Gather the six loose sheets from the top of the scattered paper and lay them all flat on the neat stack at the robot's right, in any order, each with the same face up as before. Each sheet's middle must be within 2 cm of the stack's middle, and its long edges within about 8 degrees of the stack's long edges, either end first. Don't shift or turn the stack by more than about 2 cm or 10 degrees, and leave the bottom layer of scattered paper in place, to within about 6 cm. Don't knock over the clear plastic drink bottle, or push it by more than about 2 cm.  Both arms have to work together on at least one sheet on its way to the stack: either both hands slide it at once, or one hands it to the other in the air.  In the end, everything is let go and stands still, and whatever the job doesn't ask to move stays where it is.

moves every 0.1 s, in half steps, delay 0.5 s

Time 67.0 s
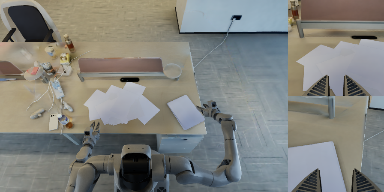C558 R623809422481568571597500526058e615757283 L410798379499547588600500501026e400738221

done
